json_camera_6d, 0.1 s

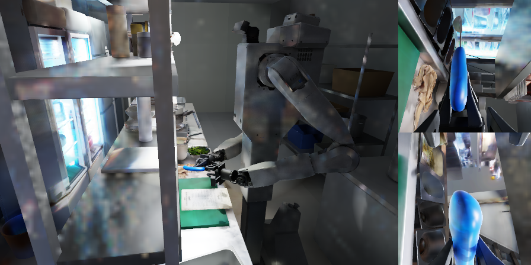R -20 203 1362, -65 27 -71, -10 -96 -27, 20. L 49 207 1299, -82 -9 57, -9 -96 -28, 43. Camera 856, 0 -94 -34
{"right": {"position": [-0.020, 0.203, 1.362], "rotation": [0.751, 0.105, -0.652, -0.098, -0.958, -0.268], "gripper": 0.020}, "left": {"position": [0.049, 0.207, 1.299], "rotation": [-0.568, 0.280, -0.774, -0.091, -0.956, -0.278], "gripper": 0.043}}

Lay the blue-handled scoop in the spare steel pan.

{"right": {"position": [-0.020, 0.203, 1.362], "rotation": [0.752, 0.105, -0.651, -0.099, -0.958, -0.268], "gripper": 0.000}, "left": {"position": [0.034, 0.208, 1.317], "rotation": [-0.567, 0.282, -0.774, -0.094, -0.956, -0.280], "gripper": 0.042}}
